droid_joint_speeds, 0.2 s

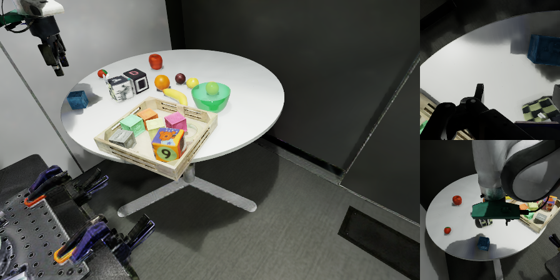R joints 15 20 32 -121 -12 136 87, 397 411 182, -4 -1 -100, 53 85 -3, 80. Camera 206 -426 480, 55 50 -67, 66 -75 -2

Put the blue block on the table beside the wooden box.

[0.29, 0.38, -0.16, 0.38, -0.19, 0.00, 0.30, 0.09]
